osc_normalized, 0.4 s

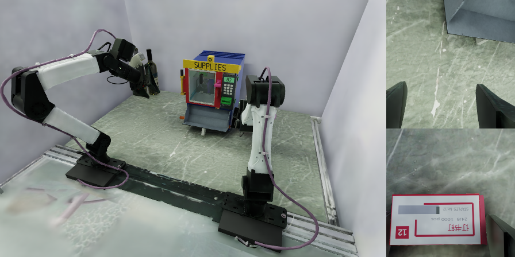R 482 -202 20, 90 4 -43, 3 -100 -2, 73. L 266 193 239, 72 -29 -63, 10 -85 52, 56. Camera -447 -266 627, 77 29 -58, 35 -94 0

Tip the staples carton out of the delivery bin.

[0.038, 0.007, 0.061, 0.018, -0.057, 0.000, -1.00, 0.000, 0.000, 0.000, 0.000, 0.000, 0.000, -0.30]
